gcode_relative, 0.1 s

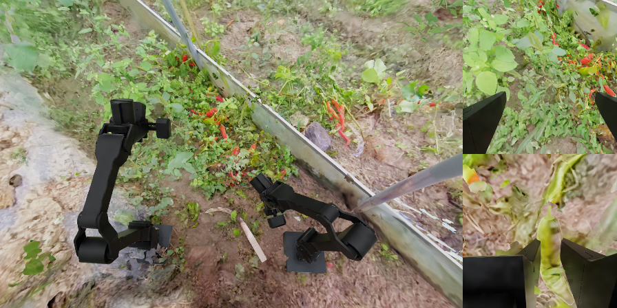R 177 -153 17, 22 2 -97, -92 -33 -22, 15. L 355 285 300, 76 -2 -64, -2 -100 1, 86. Camera -129 -19 996, 47 2 -88, 5 -100 0

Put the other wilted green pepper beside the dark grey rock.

T1 G91 G1 X3.8 Y0.8 Z3.0 A0.1 B-0.2 C0.1 S9.8
